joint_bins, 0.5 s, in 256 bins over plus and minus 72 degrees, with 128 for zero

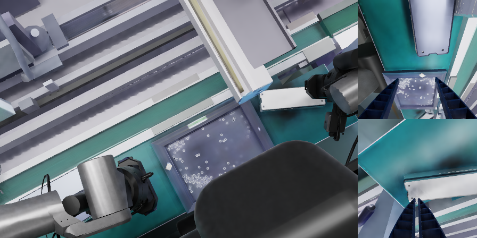R joints 20 -31 -11 -126 -29 89 122, 206 -389 53, 14 -8 -99, 49 87 0, 4. L joints -72 61 -97 -134 -125 -55 83, 201 101 95, 0 -21 -98, 100 0 0, 68. Camera 146 45 1145, 14 -8 -99, -47 -88 0

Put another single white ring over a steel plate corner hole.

129 129 128 129 129 126 127 5 128 128 128 128 128 128 128 171
